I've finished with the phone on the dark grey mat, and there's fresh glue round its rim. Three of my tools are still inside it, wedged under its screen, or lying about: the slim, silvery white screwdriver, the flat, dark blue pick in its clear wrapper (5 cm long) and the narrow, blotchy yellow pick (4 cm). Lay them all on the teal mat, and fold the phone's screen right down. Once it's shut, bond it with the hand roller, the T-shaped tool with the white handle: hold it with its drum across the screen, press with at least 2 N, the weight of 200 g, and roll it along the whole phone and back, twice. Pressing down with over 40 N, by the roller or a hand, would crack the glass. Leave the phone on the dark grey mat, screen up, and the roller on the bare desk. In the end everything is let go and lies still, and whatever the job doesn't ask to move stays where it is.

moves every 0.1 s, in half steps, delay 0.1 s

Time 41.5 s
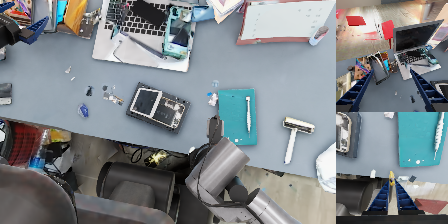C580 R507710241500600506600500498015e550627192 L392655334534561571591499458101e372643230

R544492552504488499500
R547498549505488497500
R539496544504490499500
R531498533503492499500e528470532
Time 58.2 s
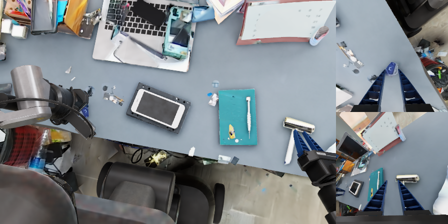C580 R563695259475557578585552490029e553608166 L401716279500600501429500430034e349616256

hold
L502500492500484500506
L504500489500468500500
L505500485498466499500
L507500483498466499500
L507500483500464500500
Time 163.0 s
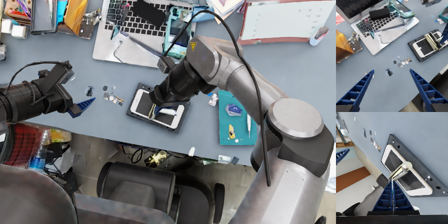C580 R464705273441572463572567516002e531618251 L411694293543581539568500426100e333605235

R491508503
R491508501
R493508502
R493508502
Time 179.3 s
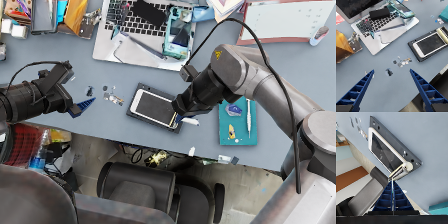C580 R480704266445574462576563515002e542615246 L411694293543581539568500426100e333605235

R490504505
R489504507
R489506507
R489506507
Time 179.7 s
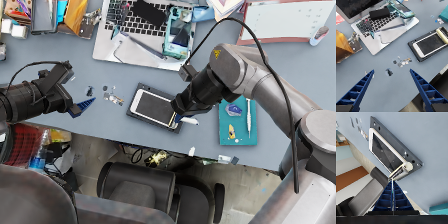C580 R479704267445574461576563514002e542615246 L411694293543581539568500426100e333605235

R490504505
R490504505
R489506507
R487506506
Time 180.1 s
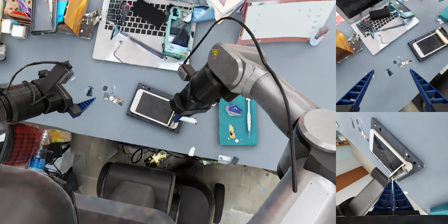C580 R478704267445574461576563514002e541615247 L411694293543581539568500426100e333605235

R487506506504500501499
R490506505
R490506505
R487506506
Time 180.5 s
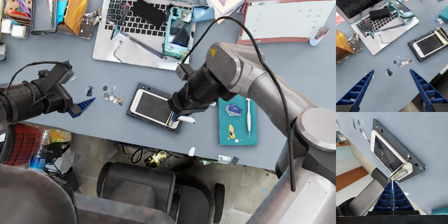C580 R477704268445574462576564515002e540615247 L411694293543581539568500426100e333605235

R487506506
R487506506
R490506505
R490506505
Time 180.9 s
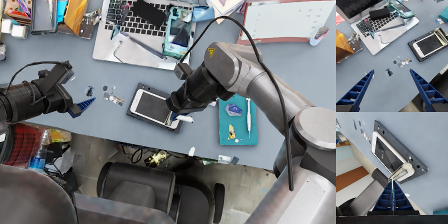C580 R476704268445574462575564515002e540616247 L411694293543581539568500426100e333605235

R490506505
R487506506
R488508505502500501499
R490508505
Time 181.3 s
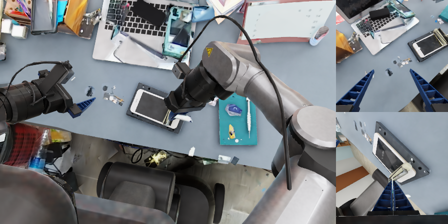C580 R475704269445574462575564515002e539616248 L411694293543581539568500426100e333605235

R490506505
R490506505
R490506505
R491506503502500501499
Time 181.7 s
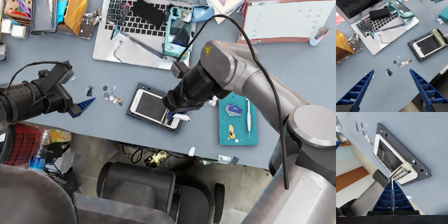C580 R474704269444574462575564515002e538616248 L411694293543581539568500426100e333605235

R491506503
R488506505
R488506505
R488506505
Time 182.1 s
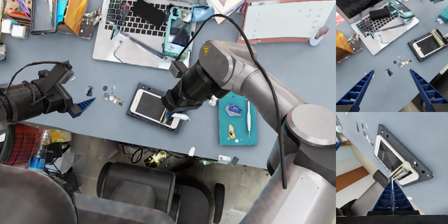C580 R473704270444574462575565515002e537616249 L411694293543581539568500426100e333605235

R488506505504500501499
R490506505
R491508503
R491508503
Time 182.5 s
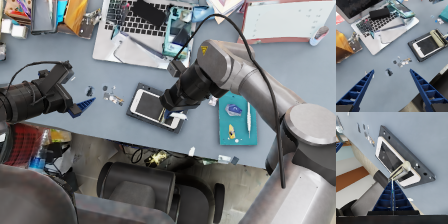C580 R472704270444574463574565516002e537616249 L411694293543581539568500426100e333605235

R488506505
R488506505
R488506505
R491508503
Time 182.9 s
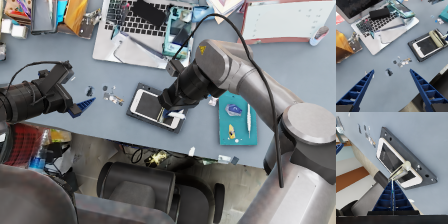C580 R470704271443573463574565516002e536617249 L411694293543581539568500426100e333605235

R491508503
R491506503
R491506503502500501499
R490508505
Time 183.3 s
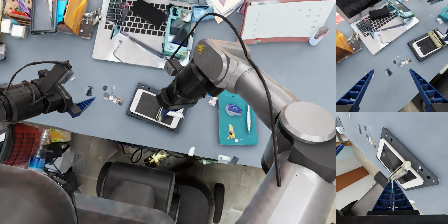C580 R469705271443573463574565516002e535617249 L411694293543581539568500426100e333605235

R490508505
R491506503
R491506503
R491508503
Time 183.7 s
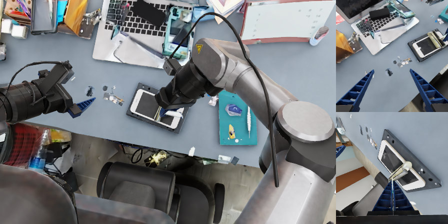C580 R468705272443573463574566516002e534617250 L411694293543581539568500426100e333605235

R491508503
R491508503
R491508503502500501499
R491508503
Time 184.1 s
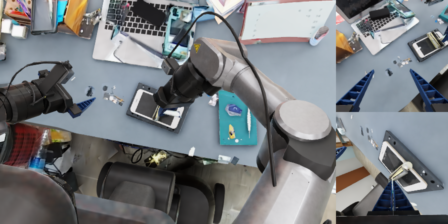C580 R467705272442573463574566516002e533617250 L411694293543581539568500426100e333605235

R491508503
R492508504
R492506504
R493508502
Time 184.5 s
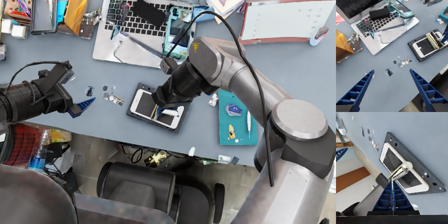C580 R466705273442573463573566516002e532618251 L411694293543581539568500426100e333605235

R493508502
R491508503
R491508503502500501499
R491508503
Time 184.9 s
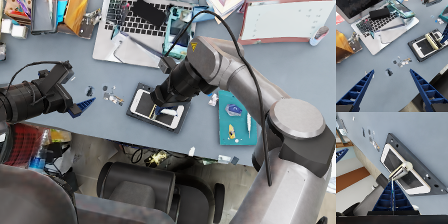C580 R465705273442573463573567516002e531618251 L411694293543581539568500426100e333605235

R491508503
R491508503
R491508503
R491508503
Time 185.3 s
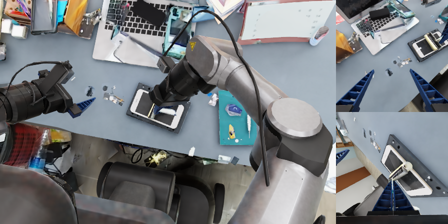C580 R464705274441572463573567516002e531618251 L411694293543581539568500426100e333605235

R493508502
R493508502
R491508503502500501499
R491508503
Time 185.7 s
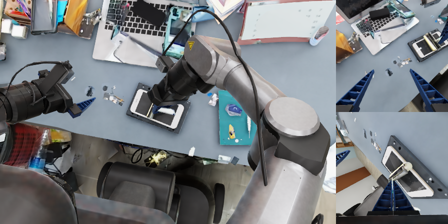C580 R463705274441572463572567516002e530618252 L411694293543581539568500426100e333605235

R493508502
R496508501
R498508499
R498508499
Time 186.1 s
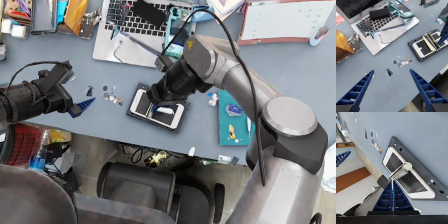C580 R462705274441572463572567516002e529619252 L411694293543581539568500426100e333605235

R498508499
R498508499
R498508499
R498508499
R498508499
R498508499
R498508499
R498508499
R498508499
R496508501
R493508502
R491506503
R491506503
R493508502
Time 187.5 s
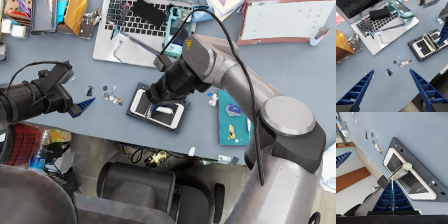C580 R461705275441572463572568516002e528619252 L411694293543581539568500426100e333605235

R493508502502500501499
R491508501
R491508501
R491508501
